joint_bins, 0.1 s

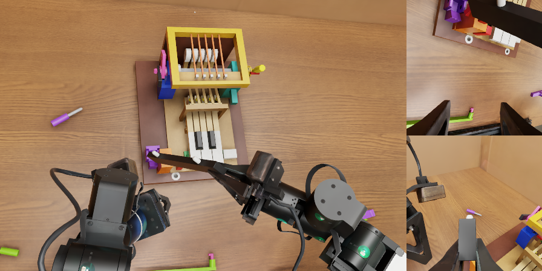R joints 45 62 45 -2 -13 -6, 242 43 294, 50 82 -28, 86 -51 3, 12. L joints -11 53 47 -58 24 -38, 198 139 186, 32 -48 -82, 25 -79 56, 44. Camera 140 206 860, 27 -23 -93, -6 -97 23

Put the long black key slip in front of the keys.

121 133 143 113 127 151 0 115 116 110 148 127 133 121
